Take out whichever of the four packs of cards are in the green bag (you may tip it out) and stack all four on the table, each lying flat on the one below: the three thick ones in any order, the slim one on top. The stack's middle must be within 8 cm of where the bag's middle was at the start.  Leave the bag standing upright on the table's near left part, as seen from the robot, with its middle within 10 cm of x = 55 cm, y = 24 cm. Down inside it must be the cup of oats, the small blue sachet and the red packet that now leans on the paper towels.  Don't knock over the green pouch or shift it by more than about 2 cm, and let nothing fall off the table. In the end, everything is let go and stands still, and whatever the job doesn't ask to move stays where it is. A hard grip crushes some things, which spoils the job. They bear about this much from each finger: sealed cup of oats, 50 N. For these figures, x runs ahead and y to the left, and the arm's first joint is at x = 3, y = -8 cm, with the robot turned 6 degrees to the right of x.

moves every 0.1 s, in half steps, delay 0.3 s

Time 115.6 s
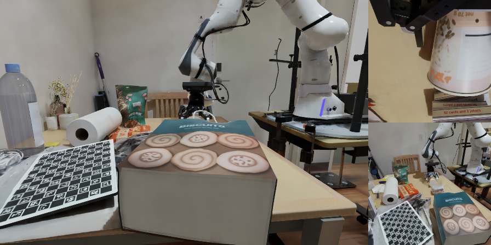C512 R511550458490564424401500513088e579408483

R500500500500502500460
R498500501500500500460
R498500501500500500460
R500502500500500500460
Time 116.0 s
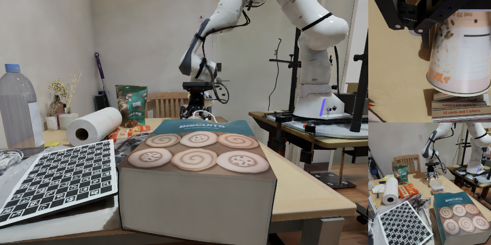C512 R511550458490564424401500514071e579408483

R499502498500500500460
R499500498500500500460
hold
hold
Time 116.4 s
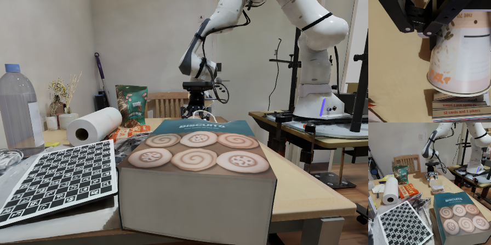C512 R511550458489564424401500514060e579408483

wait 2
R499470496
R500438492
R505398469498500501490
R513368448496500499490
R522358422
R532358406493498498490
R536390401493498498490
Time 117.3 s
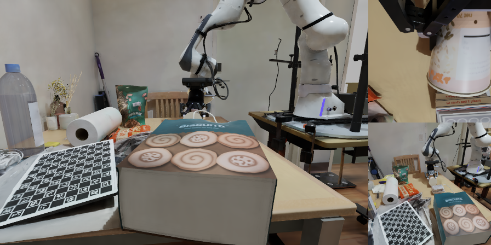C512 R510544457488564424401499515060e583404482

R539424402
R534452408496502499490
R530478409
R526490408497502499490
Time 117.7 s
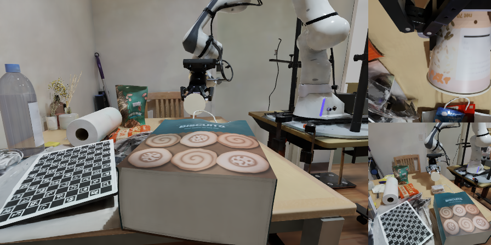C512 R512525443488562422401499515060e594393477

R521494407
R513494433
R511500434498502501490
R510502430
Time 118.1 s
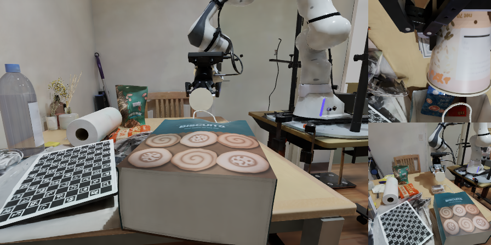C512 R516521429488560421401500515060e599389473

R512508419496502501490
R508506437
R507526441
R503544442497500505490
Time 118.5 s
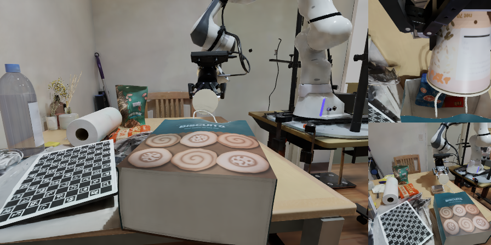C512 R519522418487559421401501517060e599389470

R503564436495500506490
R502558451
R497568451
R486570448497498505490
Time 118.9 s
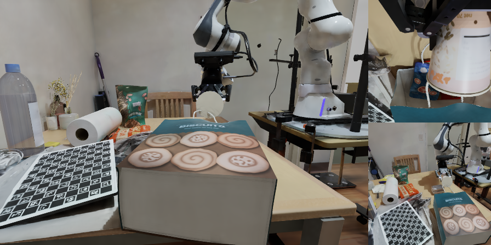C512 R521523409486559420402501518060e599390467

R480574441495498506490
R476578428497498505490
R469580422
R468562439
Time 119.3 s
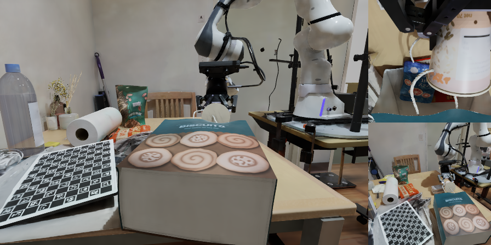C512 R524532401486557419402502518060e593394464

R465544434499496504490
R463526430498498507490
R460516420498498507490
R463512413500498506490
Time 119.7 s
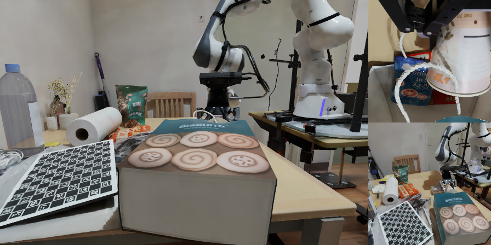C512 R524541392487557419402502518060e586401460

R464512411
R466514416
R469514434
R470516442
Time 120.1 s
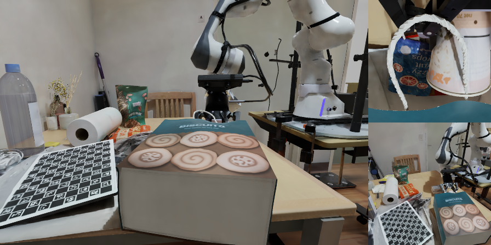C512 R522542382486557419402501517060e584404457

R470516451
R471514455
R472514458
R475514462
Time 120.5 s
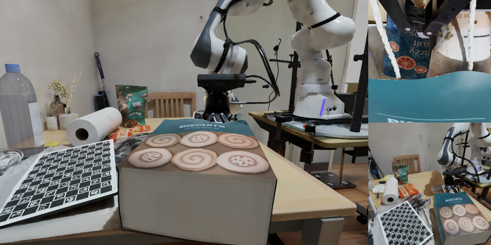C512 R520542373487557419401500516060e583406453

R476512470
R478514471
R478516471
R478518469
